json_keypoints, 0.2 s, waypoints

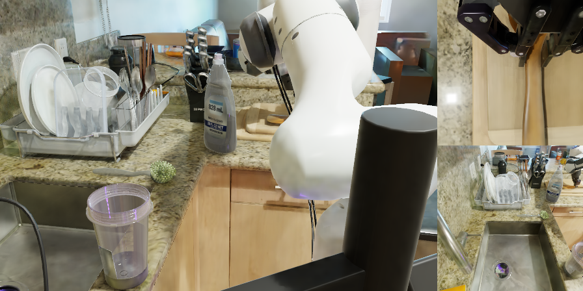R 650 -434 217, -18 -39 -90, 81 -58 8, 28. Camera -348 383 644, 83 -41 -39, -44 -90 0
{"arm": {"points": [671.9, -387.6, 324.9, 630.4, -420.7, 214.7, 669.2, -448.2, 218.6]}}

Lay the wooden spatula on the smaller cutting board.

{"arm": {"points": [676.2, -391.5, 316.5, 646.8, -428.4, 205.7, 663.2, -439.8, 206.9]}}
